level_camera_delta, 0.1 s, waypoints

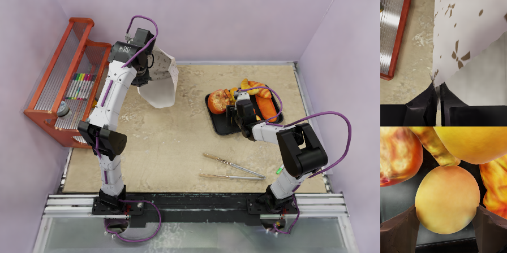R 216 945 545, -7 65 75, 99 -1 10, 62. L -195 701 561, -25 83 49, 95 13 27, 4. Camera 977, 0 88 47, 100 0 0

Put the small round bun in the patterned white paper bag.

R502460485501499501459 L501500501501500499496
